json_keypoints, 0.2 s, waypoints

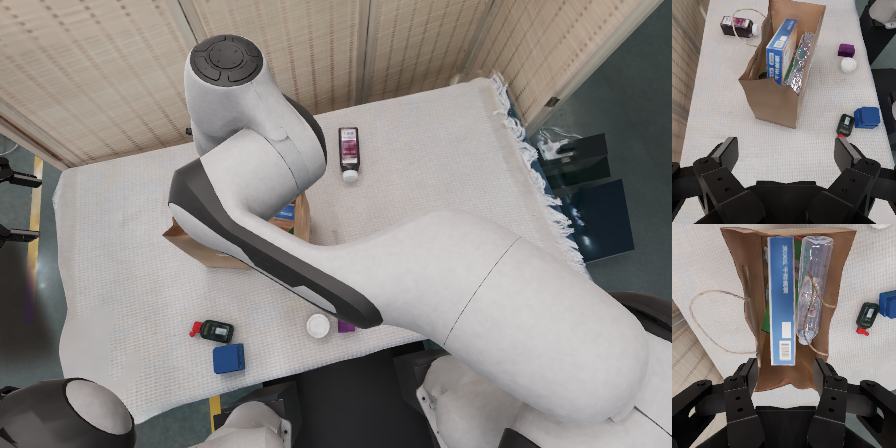R 463 141 398, 9 25 -96, -97 26 -2, 50. L 462 444 441, 0 -57 -82, -100 0 0, 85. Camera 153 12 1008, 30 -7 -95, -21 -98 0
{"right": {"points": [452.4, 111.1, 514.2, 497.1, 131.9, 399.3, 429.3, 149.9, 397.5]}, "left": {"points": [462.7, 512.8, 539.8, 410.0, 444.1, 441.5, 515.0, 444.2, 441.2]}}

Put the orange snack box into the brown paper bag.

{"right": {"points": [460.9, 111.1, 510.5, 503.3, 132.0, 394.7, 435.6, 150.0, 394.4]}, "left": {"points": [462.6, 512.8, 539.9, 409.9, 444.0, 441.7, 514.9, 444.1, 441.4]}}
